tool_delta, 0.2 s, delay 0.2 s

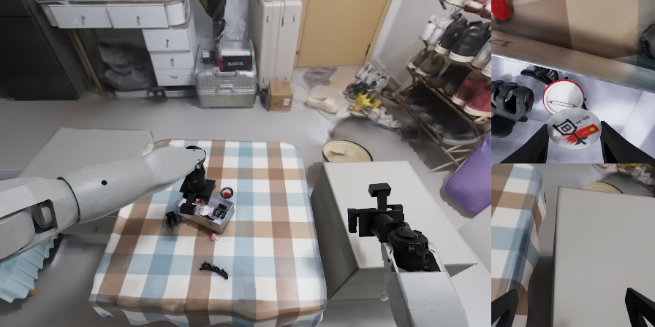R 355 597 376, 9 58 81, 99 -15 0, 89. L -147 719 485, 0 100 0, -98 0 19, 43. Base. Camera 783, 1 73 68, 100 -2 0

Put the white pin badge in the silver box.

R500500500500500500499 L504496520501501501457 B500500500
